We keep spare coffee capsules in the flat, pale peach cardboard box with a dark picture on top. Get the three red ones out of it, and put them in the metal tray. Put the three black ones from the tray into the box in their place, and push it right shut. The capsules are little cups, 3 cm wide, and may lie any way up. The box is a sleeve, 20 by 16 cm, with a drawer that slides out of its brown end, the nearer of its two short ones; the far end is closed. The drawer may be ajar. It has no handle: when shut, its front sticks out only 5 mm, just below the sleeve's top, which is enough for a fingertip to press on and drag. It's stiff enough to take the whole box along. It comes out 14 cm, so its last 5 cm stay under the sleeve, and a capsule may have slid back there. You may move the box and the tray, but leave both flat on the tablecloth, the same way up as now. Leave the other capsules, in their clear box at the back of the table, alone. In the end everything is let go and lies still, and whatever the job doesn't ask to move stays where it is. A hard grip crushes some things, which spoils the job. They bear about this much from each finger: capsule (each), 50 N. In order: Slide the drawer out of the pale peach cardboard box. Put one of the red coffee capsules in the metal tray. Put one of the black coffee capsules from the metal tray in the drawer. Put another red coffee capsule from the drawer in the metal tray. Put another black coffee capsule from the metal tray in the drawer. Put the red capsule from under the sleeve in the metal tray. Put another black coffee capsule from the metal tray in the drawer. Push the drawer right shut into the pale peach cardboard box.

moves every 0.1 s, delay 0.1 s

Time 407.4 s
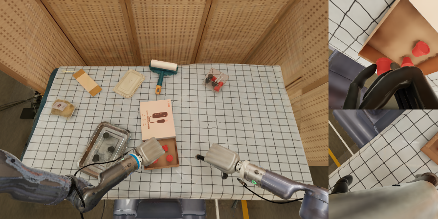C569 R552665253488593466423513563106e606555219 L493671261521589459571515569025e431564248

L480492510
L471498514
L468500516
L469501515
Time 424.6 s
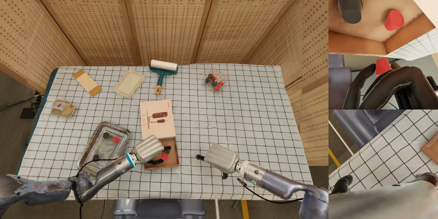C569 R552665253488593466423513563106e606555219 L504668263571558460562476574027e416592236

L463501506500491500490
L478500504500495500490
L478500503500495500490
L471499503500493499490
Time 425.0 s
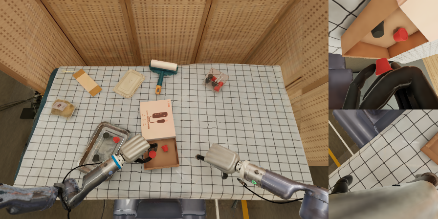C569 R552665253488593466423513563106e606555219 L492668265575558467554476580027e409591232

L463501505500492500490
L478500503500495500490
L477500504500495500490
L470499504500493500490
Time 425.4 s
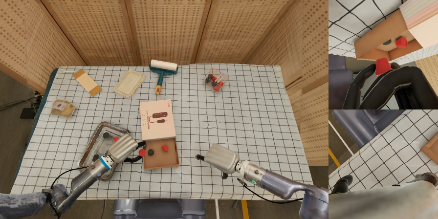C569 R552665253488593466423513563106e606555219 L481668267578557474547476585027e403590228

L462500506500491501490
L477500503500494500490
L478500503500494500490e489500488
L471500504500493500490
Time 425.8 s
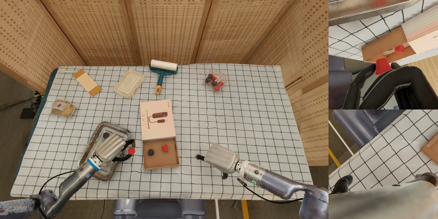C569 R552665253488593466423513563106e606555219 L469668268580558482538475589027e399589224

L463501506500492500490
L477500504500495500490
L477500503500495501490
L470500504500492500490
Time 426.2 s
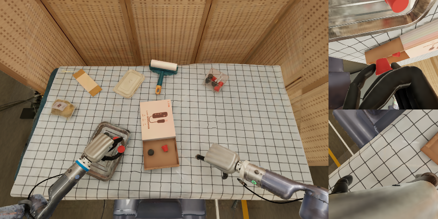C569 R552665253488593466423513563106e606555219 L458668270581558489530476592027e395588220

L462501506500491500490
L477501503500495500490
L480510503501493501490
L479517502500491500490
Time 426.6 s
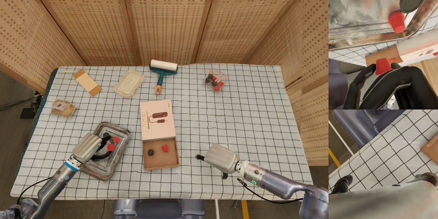C569 R552665253488593466423513563106e606555219 L446669272582558497521475595027e392589216

L483516501499492500490
L493515501500495500490
L498517501500495499490
L500517499500496499490
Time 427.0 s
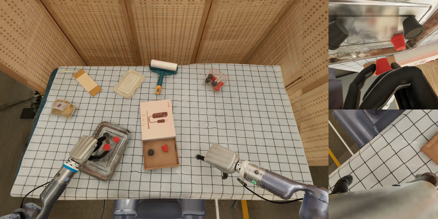C569 R552665253488593466423513563106e606555219 L440676273581558505512476596027e394594212

L500513499500497499490
L500510500500497499490
L500508500
L501507500
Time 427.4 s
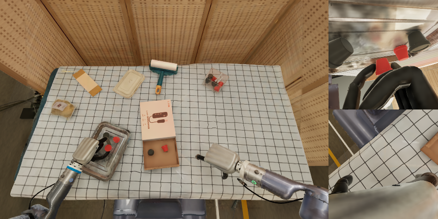C569 R552665253488593466423513563106e606555219 L440681273581558508508475597027e396600210

L501507500
L501507499
L501508498
L502506498
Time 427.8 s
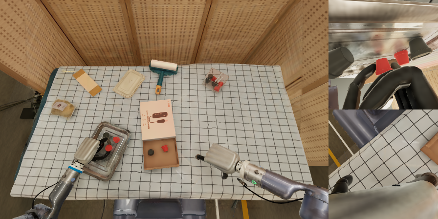C569 R552665253488593466423513563106e606555219 L440684273581558509507475597027e398603209

L502503498500500500520
L501501499500500500520
L501500499500500500511
L501500499500500500505
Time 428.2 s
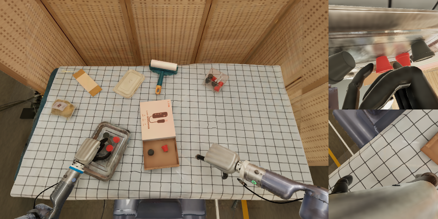C569 R552665253488593466423513563106e606555219 L440685273581558509507475597036e399604209

hold
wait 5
L500490500
L500479500
L497463504497500504505
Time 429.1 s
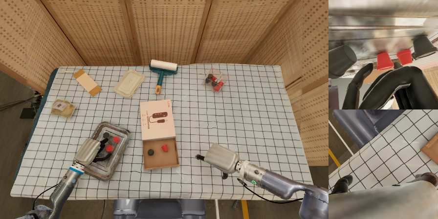C569 R552665253488593466423513563106e606555219 L441683272581558508507476597036e397600210

L496454506495500508505
L493455514494500508506
L490464518493500508505
L487483526493500509505
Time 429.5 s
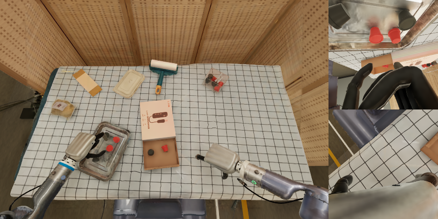C569 R552665253488593466423513563106e606555219 L439666275575566504510484598038e389581216

L485499531494500509505
L491503520496501505505
L495511511497501504506
L496519507497500505505
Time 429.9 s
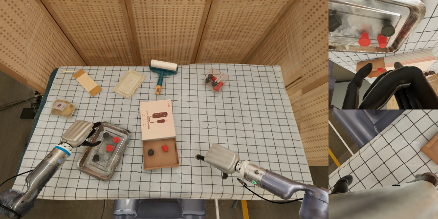C569 R552665253488593466423513563106e606555219 L435665284568573498511492599040e391570223

L498520507496500504500
L499516506497500503500
L499512505498500503500
L500510502498500502505
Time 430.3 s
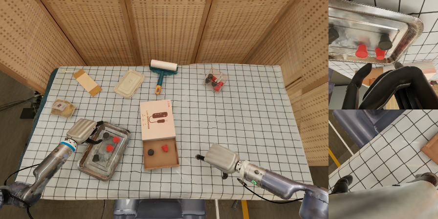C569 R552665253488593466423513563106e606555219 L433672287564577495511497599041e394573226

L499508502498501501505
L499508502
L500507502499500502500
L501507501
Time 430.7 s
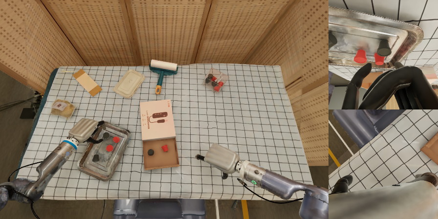C569 R552665253488593466423513563106e606555219 L432675288562578493512499599041e395575227

L501507501499500501500
L500505501
L500502500
hold
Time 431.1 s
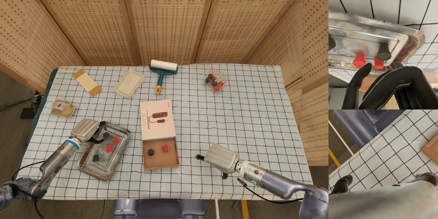C569 R552665253488593466423513563106e606555219 L433677288561579493512500599041e396576227

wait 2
L500509500
L500517501
L501521498
L501520498
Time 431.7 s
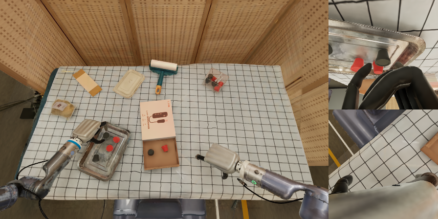C569 R552665253488593466423513563106e606555219 L432682289561579493512500599041e397580227

L501512499499500500465
L501504499499500500465
L501500500500500500485
L500500500500500500487
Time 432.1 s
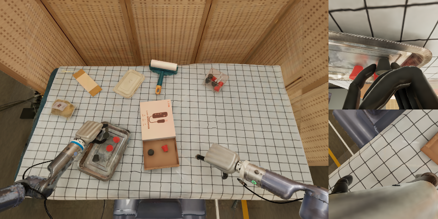C569 R552665253488593466423513563106e606555219 L433686288561579492512501599026e398584227

L500500500500500499487
L500499500500500499487
L500491500
L500482500
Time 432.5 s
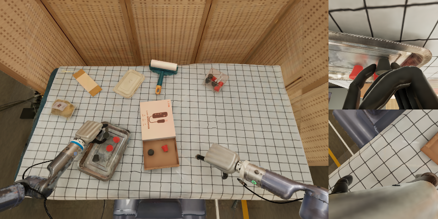C569 R552665253488593466423513563106e606555219 L433685288561578492512501599026e398583227

L498477503
L498478503
L499486503
L499494503
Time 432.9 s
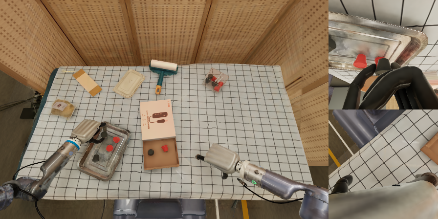C569 R552665253488593466423513563106e606555219 L433678288561579492512501599026e396576227

hold
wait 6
L500490500
L500479500
L504479499500502500490
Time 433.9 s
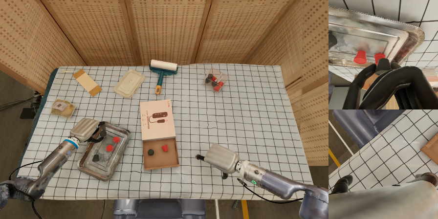C569 R552665253488593466423513563106e606555219 L433674288562578492512501599026e396573228

L509485497500504501490
L521492492500508501490
L530496488500510500490
L525499489500508500490
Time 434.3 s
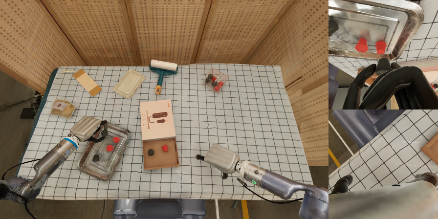C569 R552665253488593466423513563106e606555219 L439668286560579488520500598026e396567229

L526500489500507500490
L531501488500509500490
L537501486499510499490
L523502490499507500490
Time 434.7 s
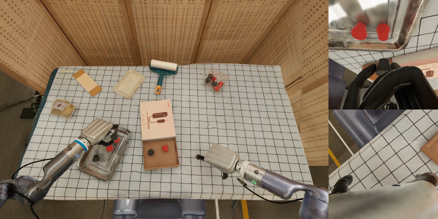C569 R552665253488593466423513563106e606555219 L450668282558579481532500595026e398568231

L523502489499507500490
L528502488500508500490
L536501485499510499490
L523501490499506499490
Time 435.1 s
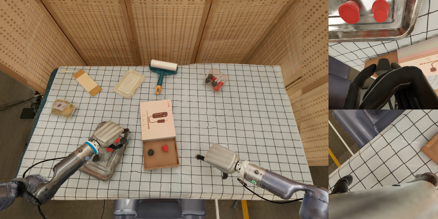C569 R552665253488593466423513563106e606555219 L461668278556579474542500591026e401568234

L524501490500507500490
L530501487500509500490
L537501484499510499490
L523501490499506500490
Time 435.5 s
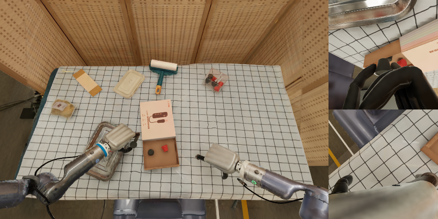C569 R552665253488593466423513563106e606555219 L472668274553579468552500585026e405569237

L523501490499507500490
L529501489500509500490
L536501485500510500490
L523501490500506500490
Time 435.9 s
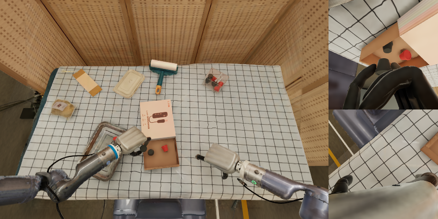C569 R552665253488593466423513563106e606555219 L483668270548579462561500579026e410570240

L523501490499507500490
L529502488499509500490
L536501485499510499490
L522501489500506500490
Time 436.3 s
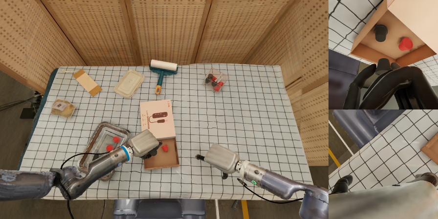C569 R552665253488593466423513563106e606555219 L494668267544579457570500572026e417572243

L520509491500508500490
L523516490499510500490
L520515490500510501490
L511516493500508500490
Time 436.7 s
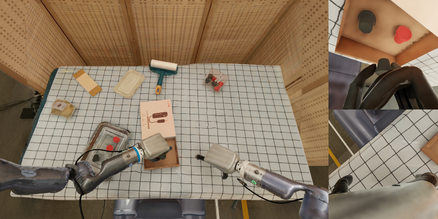C569 R552665253488593466423513563106e606555219 L503672263539579452578500563026e422575245

L505518497500506500490
L501519496500505501490
L501516496500504500490
L501512496500504500490
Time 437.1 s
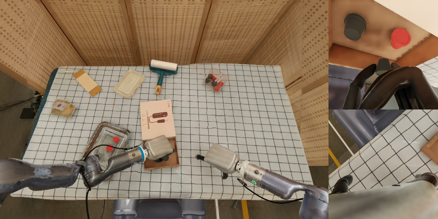C569 R552665253488593466423513563106e606555219 L505678263535579449582500557026e426580245

L501509497
L501508498
L501508498
L500508497
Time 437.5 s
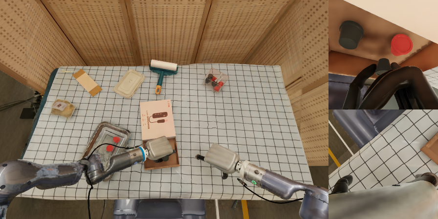C569 R552665253488593466423513563106e606555219 L506682263534579448584500555026e427583244

L500509497
L500507498
L500503498500500500521
L500501498500500500521
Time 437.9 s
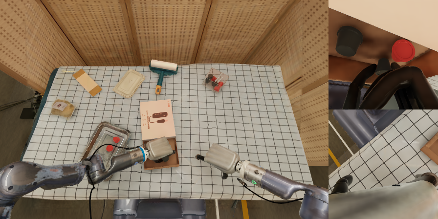C569 R552665253488593466423513563106e606555219 L506684263534579448584500555027e428585244

L501501498499500500512
L501501498499500500505
L500501498
L500501498
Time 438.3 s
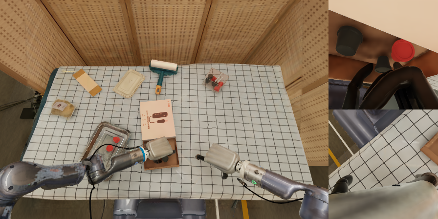C569 R552665253488593466423513563106e606555219 L506684262534579448584500555037e428585244

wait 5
L500492500
L500484500
L500483505503500499500
L500487506504501499500
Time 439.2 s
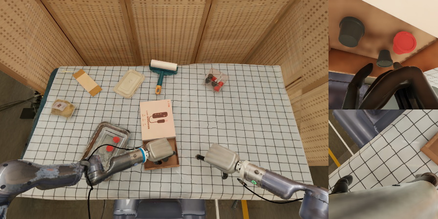C569 R552665253488593466423513563106e606555219 L506681261533579448584500554037e427583244

L500489508505503499500
L500489512508504499500
L500493516509504498500
L499496516508503498500
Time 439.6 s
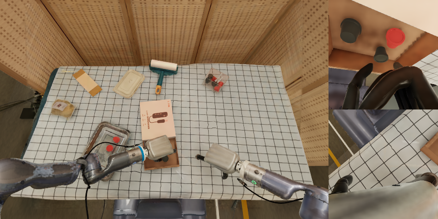C569 R552665253488593466423513563106e606555219 L506677265532582453586495550037e426581245

L499498513506503499500
L500498509505503499500
L501498508504502499500
L501499506503502499500
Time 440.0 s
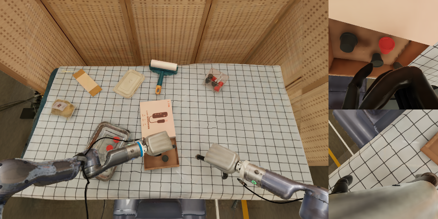C569 R552665253488593466423513563106e606555219 L505676270532586459588489546037e427581245

L501499507503502499500
L501499507504502499500
L501499507504502499500
L500500504
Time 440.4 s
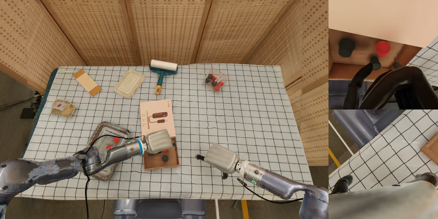C569 R552665253488593466423513563106e606555219 L505676272532587462589486543037e428582245

hold
hold
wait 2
L500506501
L500513500
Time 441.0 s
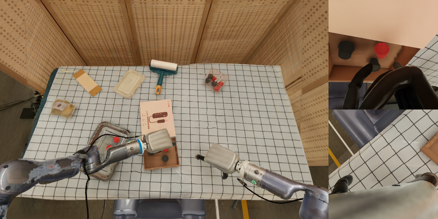C569 R552665253488593466423513563106e606555219 L505677273532587463589485542037e428584244

L500517499
L501516499
L501515499
L501514498
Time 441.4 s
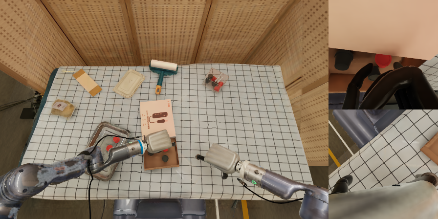C569 R552665253488593466423513563106e606555219 L505683274532587463589486543037e431589243

L500508499500500500470
L500502499500500500470
L500500500500500500487
L500500500500500500488
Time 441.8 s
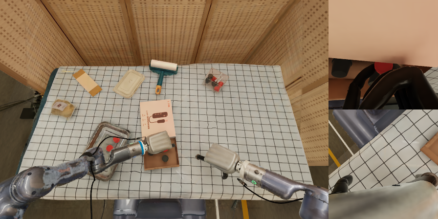C569 R552665253488593466423513563106e606555219 L506686273532587463589486542026e432592242

L500500501500500500488
L500493501
L500486500
L500476503
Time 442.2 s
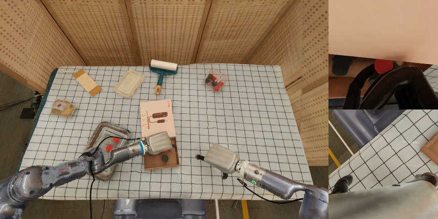C569 R552665253488593466423513563106e606555219 L506684272531587463590486542026e431590242

L499471503
L500475504
L499482504
L499490502
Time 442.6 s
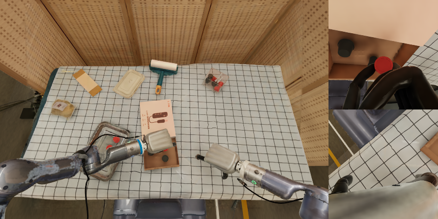C569 R552665253488593466423513563106e606555219 L506675273532587463590486542026e428582245

L500496502
hold
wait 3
L497493501
L495486500500499501490
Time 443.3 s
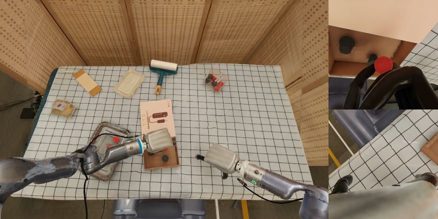C569 R552665253488593466423513563106e606555219 L506673273532587463589486542026e426579245

L484487497500497501490
L474492494500496501490
L466498492499495501490
L465499491499495501490
